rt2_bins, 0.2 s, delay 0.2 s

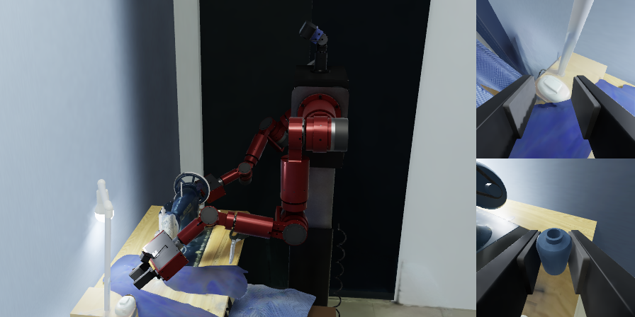R 514 -25 53, 81 46 -37, 50 -87 0, 24. L 501 644 109, 69 47 -56, 56 -83 0, 37. Camera 42 1831 932, 13 -93 -34, -99 -14 0

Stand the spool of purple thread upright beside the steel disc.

0 130 129 119 128 128 128 185 128 128 128 128 128 128 138
